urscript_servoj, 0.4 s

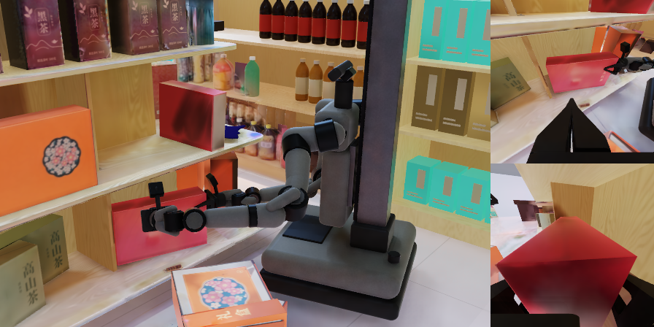R joints 11 -1 -26 -89 -7 -8 -24, 555 136 156, 66 76 1, 76 -66 -1, 89. L joints 15 63 35 -86 44 3 -80, 486 476 272, 62 -70 -34, -75 -66 0, 0. Torso joints 45. Base. Camera -379 1757 1002, 38 -86 -34, -92 -40 0
servoj([0.1858, -0.0210, -0.4579, -1.5480, -0.1260, -0.1435, -0.4168]) # right
rq_move(2) # right
servoj([0.2585, 1.0911, 0.6184, -1.4935, 0.7715, 0.0532, -1.4035]) # left
rq_move(255) # left
set_torso([0.045])
set_base([0.000, 0.000, 0.0000])

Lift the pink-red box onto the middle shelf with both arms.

servoj([0.1575, -0.0564, -0.4525, -1.4912, -0.1305, -0.1608, -0.4369]) # right
set_base([0.000, 0.000, 0.0004])
